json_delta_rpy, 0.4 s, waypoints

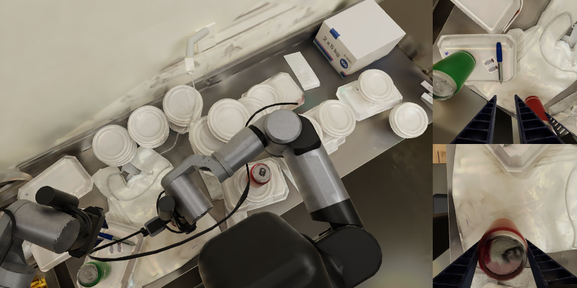R 271 74 132, -1 27 -96, 100 7 0, 66. L 323 269 227, 0 0 -100, 70 -71 0, 30. Camera 140 10 1059, 29 -16 -94, -49 -87 0

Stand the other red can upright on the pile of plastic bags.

{"right": {"position": {"x": -3.1, "y": 4.2, "z": -16.9}, "rotation": {"roll": 0.1, "pitch": 0.4, "yaw": 1.2}, "grip": 0.52}, "left": {"position": {"x": -0.2, "y": 0.3, "z": 0.0}}}
